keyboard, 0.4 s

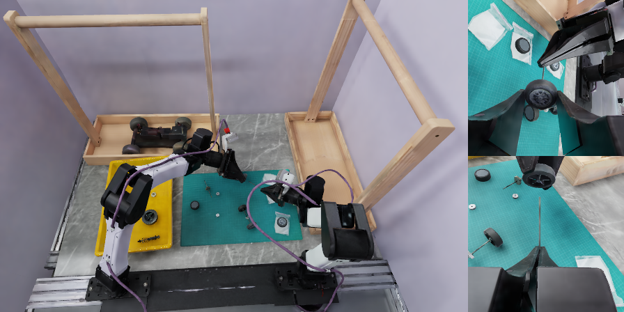R 119 885 455, -89 15 44, 42 -12 90, 1. L 34 843 493, 95 29 -8, 17 -74 -66, 38. Camera 972, 1 82 57, 100 -1 0

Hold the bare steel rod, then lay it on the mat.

R> x1 L> a16 r5 w1 q1 j1 x15
